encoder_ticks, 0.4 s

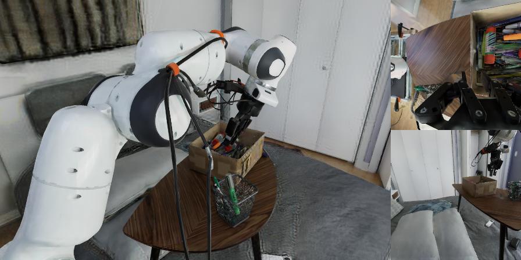R joints 2 27 -12 -72 21 76 82, 600 9 158, -33 32 -89, 94 5 -34, 34. Camera -56 -337 581, 72 53 -46, 58 -81 -3
2069,2350,1909,1233,2292,2912,2983,34

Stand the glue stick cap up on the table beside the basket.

2095,2412,1906,1305,2273,2925,3075,34
